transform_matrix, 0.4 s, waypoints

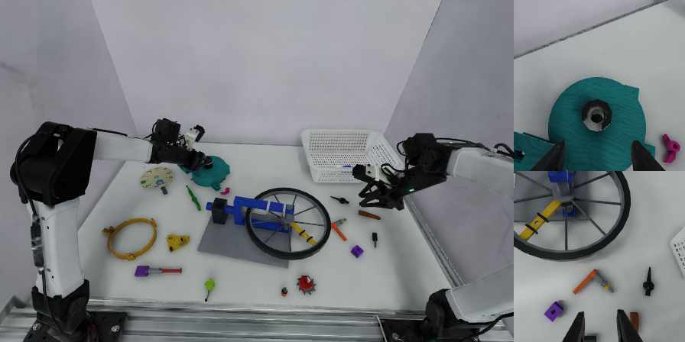R 297 -295 158, 23 56 -79, 96 -25 11, 28. L 516 216 110, 66 -40 -64, -52 -86 0, 49. Camera -174 11 666, 75 0 -66, 2 -100 2
right matrix: 0.137 0.963 0.232 0.297 0.788 -0.248 0.564 -0.295 0.601 0.106 -0.792 0.158; gripper: 0.028
left matrix: 0.546 -0.515 0.661 0.516 -0.330 -0.857 -0.396 0.216 0.770 -0.002 -0.638 0.110; gripper: 0.049

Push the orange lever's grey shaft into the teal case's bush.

right matrix: -0.201 0.977 0.067 0.314 0.858 0.142 0.493 -0.288 0.472 0.157 -0.867 0.118
left gripper: 0.050
